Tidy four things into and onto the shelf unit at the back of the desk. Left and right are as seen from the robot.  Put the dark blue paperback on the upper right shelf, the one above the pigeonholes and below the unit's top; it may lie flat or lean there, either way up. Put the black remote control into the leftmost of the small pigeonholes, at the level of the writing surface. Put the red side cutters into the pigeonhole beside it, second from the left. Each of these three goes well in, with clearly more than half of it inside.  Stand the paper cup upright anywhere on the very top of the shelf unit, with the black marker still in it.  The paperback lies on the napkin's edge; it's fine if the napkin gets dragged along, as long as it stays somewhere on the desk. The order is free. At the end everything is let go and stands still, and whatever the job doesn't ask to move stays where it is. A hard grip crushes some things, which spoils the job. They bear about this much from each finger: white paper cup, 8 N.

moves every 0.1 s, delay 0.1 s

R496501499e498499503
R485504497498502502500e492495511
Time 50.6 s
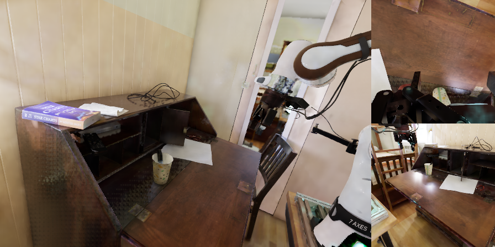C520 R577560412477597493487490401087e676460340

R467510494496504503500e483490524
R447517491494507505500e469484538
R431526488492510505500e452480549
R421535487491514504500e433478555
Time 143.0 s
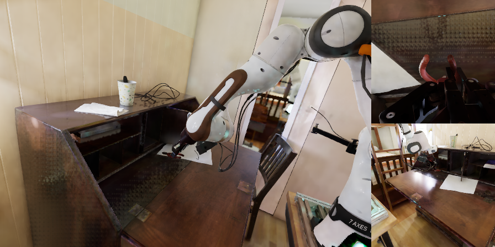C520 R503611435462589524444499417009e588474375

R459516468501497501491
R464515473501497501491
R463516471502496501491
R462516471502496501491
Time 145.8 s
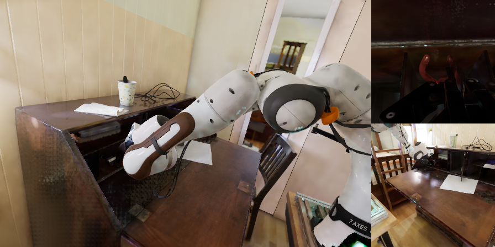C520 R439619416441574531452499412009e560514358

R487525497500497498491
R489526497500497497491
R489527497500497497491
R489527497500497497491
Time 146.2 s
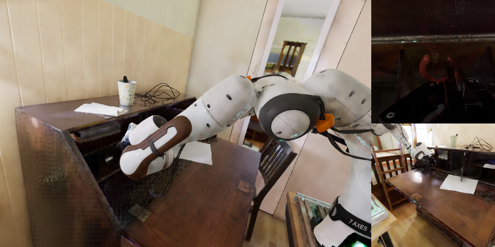C520 R435620418440574531452499412009e560518357

R492526496500497497491
R495525495500497497491
R497524495500497497491
R498523494500497497491
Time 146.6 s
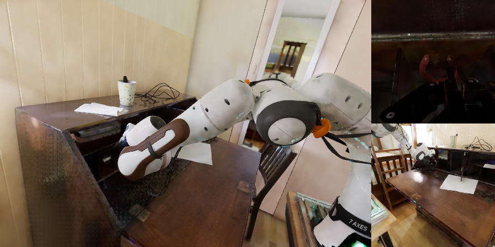C520 R433621418440574531452499412009e559521357

R499523494500497497491
R500523494500497497491
R500520496500498497491
R500514498
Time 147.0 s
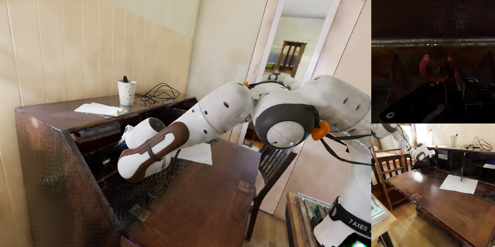C520 R433624417441575530454500411009e559523357

R499506500
R500502501
R501502501
R502502501
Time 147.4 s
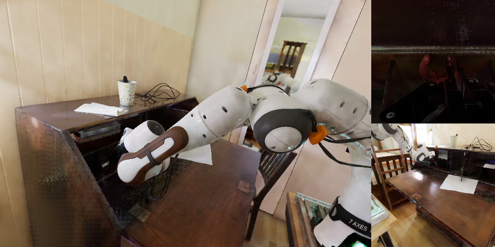C520 R433626417441575530455500411009e559525358

R502502501
R502502501
R502502500
R502502500
R502502500
R502502500
R502502500
R502502500499500500514
R502502500499500500510
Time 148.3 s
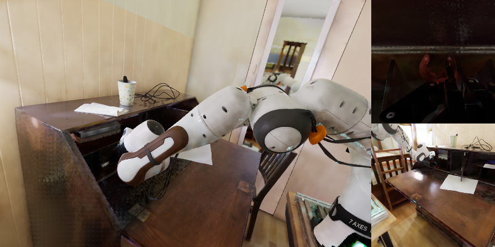C520 R432626417441575530455500411009e559525358

R502502500499500500510
hold
R499498497
R499498497
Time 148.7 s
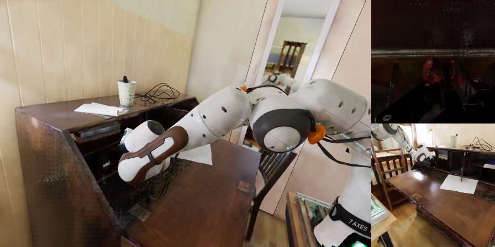C520 R433627418442576530454500411018e559525358

R499498497
R499498497
R499498497
R500498497
R500498497
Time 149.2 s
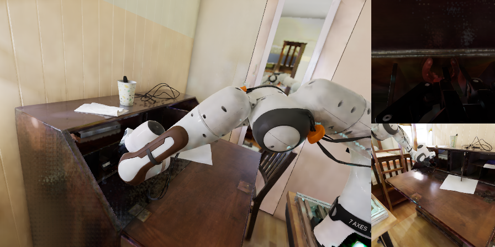C520 R433627418442576530454499411018e559525359

R500498497
R501498499
R507491497
R514484494
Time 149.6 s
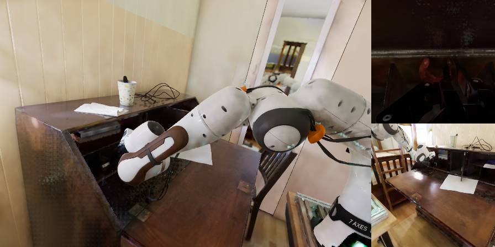C520 R433627417441575529455499411018e559525359

R526472489
R535461486
R543454484
R549452483
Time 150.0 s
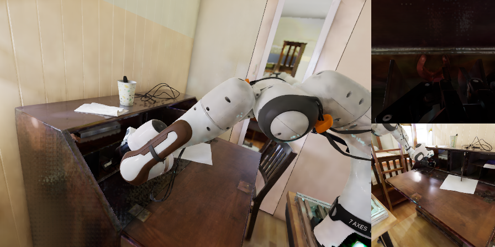C520 R436622413440575529456499410018e560517358

R548458486
R546466489
R536477496
R526486502
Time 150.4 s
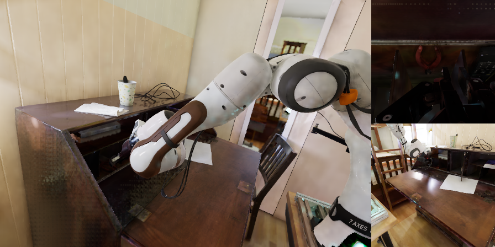C520 R445612407440575528457499410018e564501356

R518492507
R512494510
R508495510
R506494510501503501500
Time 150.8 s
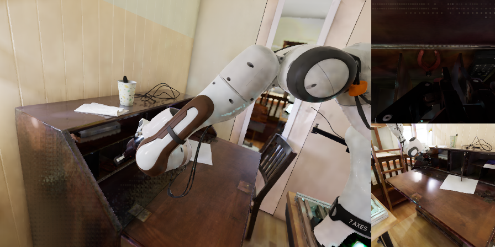C520 R449610405441576527457499410018e566497356

R505494509
R503495507
R502496506
R501498504
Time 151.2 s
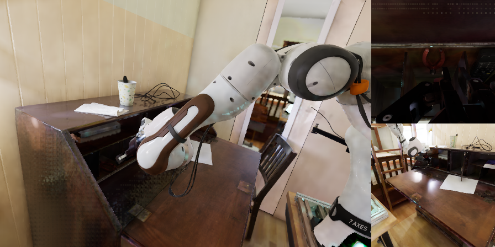C520 R451609407441575529455499411018e567496356

hold
hold
R499501499
R499501499
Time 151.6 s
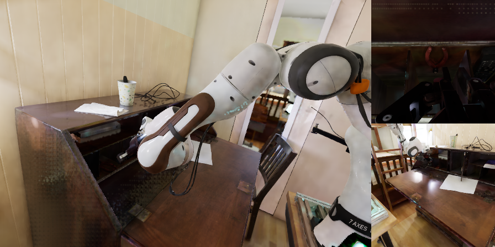C520 R451609408441575530455499411018e567495356

R499501499
R499501499
R499501499
R499501499
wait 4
R499501500500500500540
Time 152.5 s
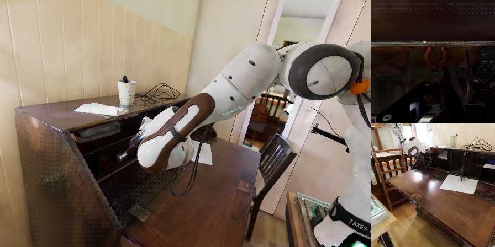C520 R451608408441575530455500411018e567495356

R499501500500500500540
R499501500500500500540
R499501500500500500540
R499502500500500500540
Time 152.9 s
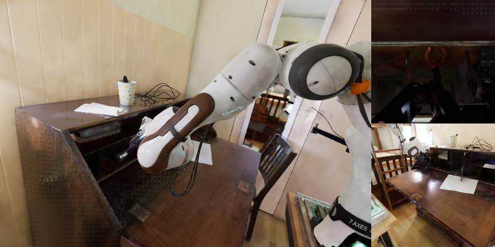C520 R451608408441575530455500411045e567495356

R499502500500500500538
R499502500500500500529
R499501500500500500520
R499501500500500500510
